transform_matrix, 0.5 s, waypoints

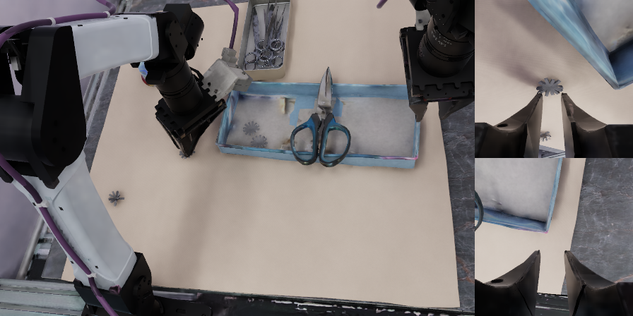R 331 -57 125, 27 13 -96, 21 -98 -7, 28. L 297 328 24, 0 1 -100, -63 -78 0, 18. Camera -82 -29 703, 45 32 -84, 24 -94 -23
right matrix: 0.941 0.209 0.266 0.331 0.181 -0.975 0.125 -0.057 0.286 -0.070 -0.956 0.125; gripper: 0.028
left matrix: 0.776 -0.631 0.000 0.297 -0.631 -0.776 0.006 0.328 -0.004 -0.004 -1.000 0.024; gripper: 0.018

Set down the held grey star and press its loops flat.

right matrix: 0.941 0.210 0.266 0.331 0.182 -0.975 0.126 -0.056 0.285 -0.070 -0.956 0.125
left matrix: 0.776 -0.630 -0.024 0.296 -0.630 -0.776 0.010 0.329 -0.024 0.007 -1.000 0.017; gripper: 0.019
